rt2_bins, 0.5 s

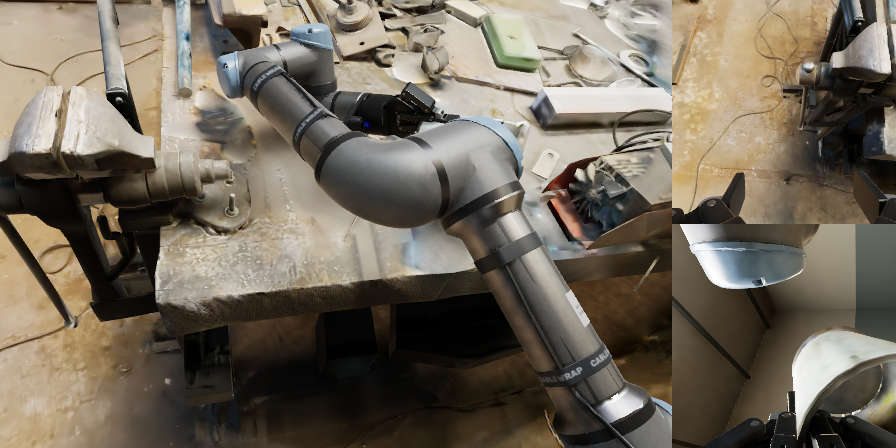R 582 -445 172, -65 -65 39, -27 -28 -92, 5. L 375 366 369, 46 -3 -89, 1 -100 3, 87. Camera 76 0 699, 52 -28 -81, -29 -95 14

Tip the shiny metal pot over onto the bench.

0 128 128 128 128 128 129 255 128 128 128 128 128 128 1
